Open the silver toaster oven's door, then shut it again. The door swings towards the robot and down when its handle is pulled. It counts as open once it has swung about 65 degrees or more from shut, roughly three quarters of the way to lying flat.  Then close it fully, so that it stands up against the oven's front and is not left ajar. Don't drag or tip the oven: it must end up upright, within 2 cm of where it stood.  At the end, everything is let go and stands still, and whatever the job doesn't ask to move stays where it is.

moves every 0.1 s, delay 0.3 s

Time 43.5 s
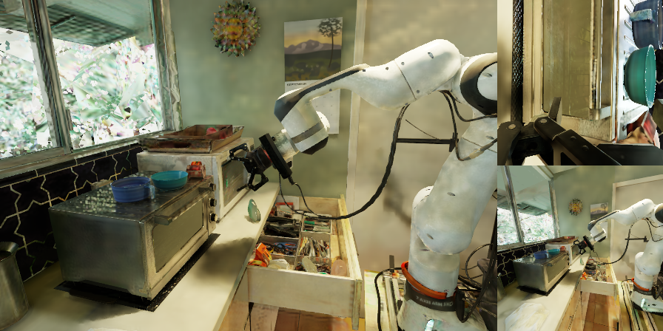C514 R479564461414550491449415517088e625496408

hold
hold
hold
hold
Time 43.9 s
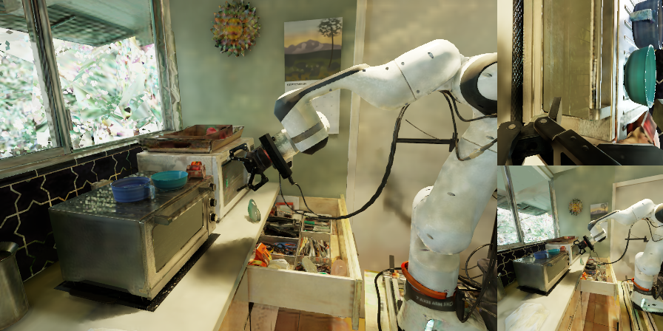C514 R479564461414550491449415517088e625496408

hold
hold
hold
hold
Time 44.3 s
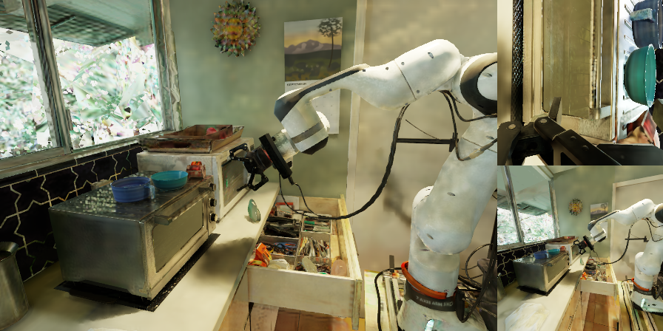C514 R479564462414550491449415517088e625496408

done
